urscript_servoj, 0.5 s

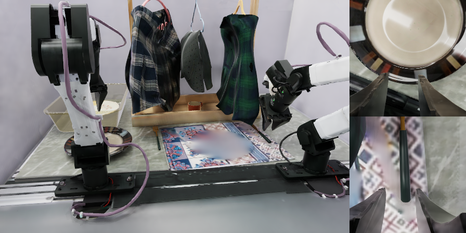R joints 18 45 22 -28 12 15, 207 -265 69, 66 0 -75, -1 -100 0, 32. L joints 5 66 59 -63 -9 -18, 214 343 158, 32 19 -93, 44 -90 -3, 31. Camera -544 151 439, 91 -9 -39, -10 -99 0
servoj([0.3087, 0.7833, 0.3902, -0.4949, 0.2067, 0.2629]) # right
rq_move(160) # right
servoj([0.0936, 1.1586, 1.0288, -1.0951, -0.1628, -0.3189]) # left
rq_move(163) # left

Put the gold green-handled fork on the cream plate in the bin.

rq_move(162) # right
servoj([-0.0539, 0.8125, 0.7821, -0.9765, -0.3039, -0.3379]) # left
rq_move(160) # left
